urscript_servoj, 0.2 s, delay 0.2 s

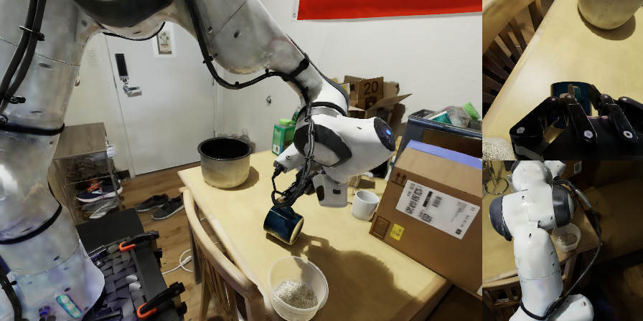R joints -6 27 -18 -109 43 109 21, 553 -92 154, -4 60 -80, 94 29 18, 30. Camera 123 -473 573, 51 72 -47, 82 -57 3
servoj([-0.1104, 0.4784, -0.3136, -1.8962, 0.7561, 1.8967, 0.3653])
rq_move(170)

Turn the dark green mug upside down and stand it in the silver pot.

servoj([-0.3934, 0.9748, -0.1800, -1.3151, 0.8627, 1.3344, 0.3804])
rq_move(172)
